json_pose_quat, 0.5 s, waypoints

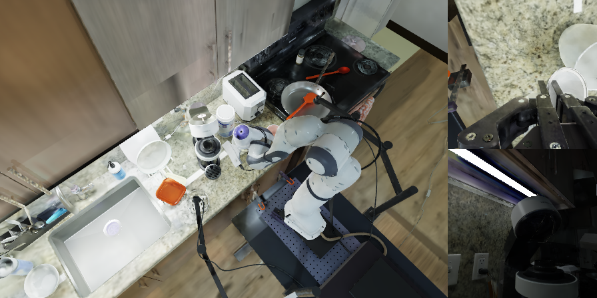R 394 8 170, 7 -26 -96, 98 -15 11, 9. Camera -83 552 1556, 37 -29 -89, -63 -77 -1
{"arm": {"position": [0.394, 0.008, 0.170], "rotation": [0.122, 0.757, 0.640, -0.059], "gripper": 0.009}}

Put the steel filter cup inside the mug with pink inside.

{"arm": {"position": [0.396, -0.059, 0.195], "rotation": [0.082, 0.881, 0.463, -0.059], "gripper": 0.000}}
